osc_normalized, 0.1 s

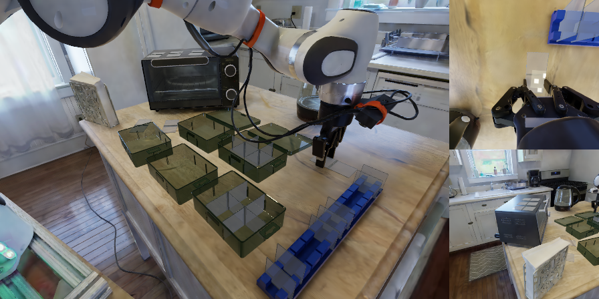R 585 -513 10, 0 -1 -100, -97 25 0, 50. Camera 9 -560 384, 71 45 -54, 52 -85 -4

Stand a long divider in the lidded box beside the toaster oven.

[-0.003, 0.002, 0.124, 0.000, 0.000, 0.000, 0.09]
